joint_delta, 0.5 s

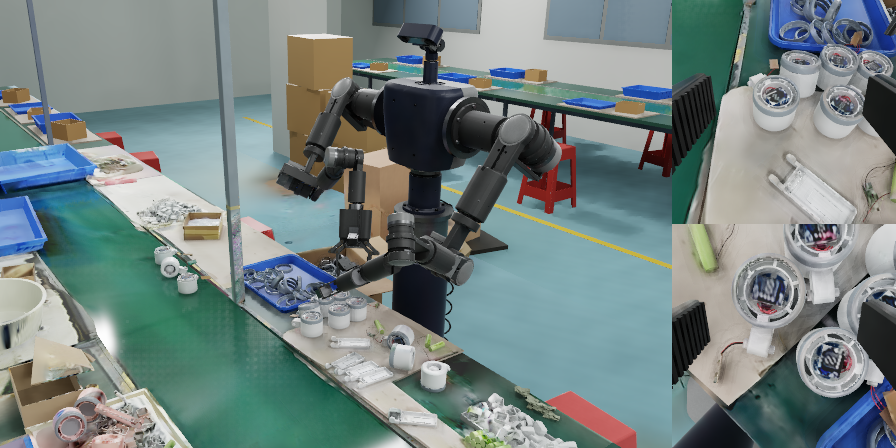R joints -48 107 32 -90 23 103 23, 357 118 119, 24 28 -93, 74 -67 -1, 74. L joints -124 -92 76 -89 -56 121 63, 513 245 180, -4 -84 -55, -99 -3 12, 74. Camera 1331 1482 892, -52 -78 -34, -83 56 0

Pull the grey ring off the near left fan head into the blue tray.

R512508485507506496514500 L499513505561455473624500
